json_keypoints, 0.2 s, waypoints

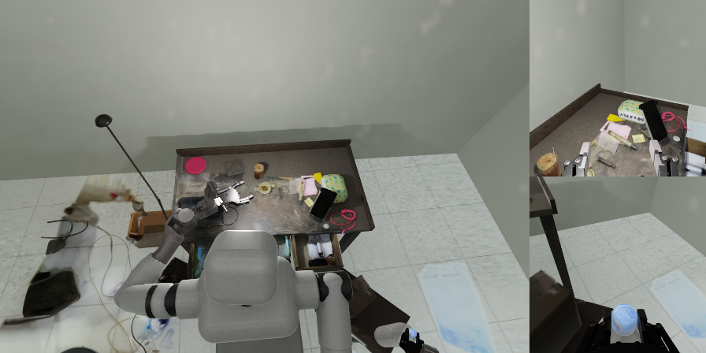R -133 -606 82, 77 -45 -46, -48 -88 5, 30. L 422 3 309, 44 -89 -9, -90 -44 0, 70. Camera -112 -44 1270, 53 -3 -85, -7 -100 -1
{"right": {"points": [-225.4, -552.1, 136.9, -121.4, -583.7, 80.3, -145.5, -627.6, 82.7]}, "left": {"points": [368.9, 109.8, 319.2, 381.7, -17.3, 308.8, 462.4, 22.8, 308.7]}}

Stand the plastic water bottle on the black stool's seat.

{"right": {"points": [-226.2, -551.8, 136.1, -122.7, -584.3, 79.5, -145.7, -626.4, 81.9]}, "left": {"points": [368.8, 109.7, 318.9, 381.5, -17.4, 308.5, 462.3, 22.6, 308.5]}}
